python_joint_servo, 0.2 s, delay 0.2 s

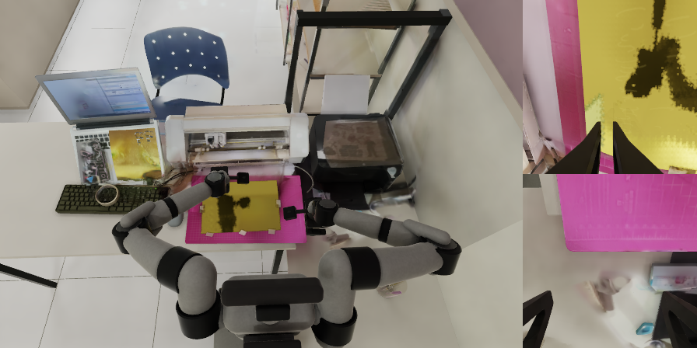R joints -53 73 -73 -141 -7 59 -58, 307 -185 170, 0 0 -100, 100 -2 0, 89. L joints -53 45 -67 -106 -11 52 -51, 488 150 142, 26 1 -97, -97 -3 -26, 9. Camera -89 31 1206, 51 -3 -86, -4 -100 2
right.servo_j([-0.924, 1.273, -1.282, -2.463, -0.122, 1.025, -1.008])
right.gripper.move(0.089)
left.servo_j([-0.922, 0.777, -1.163, -1.858, -0.187, 0.912, -0.890])
left.gripper.move(0.009)

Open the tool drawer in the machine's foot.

left.servo_j([-0.956, 0.548, -0.978, -1.341, -0.324, 0.569, -1.061])
left.gripper.move(0.016)
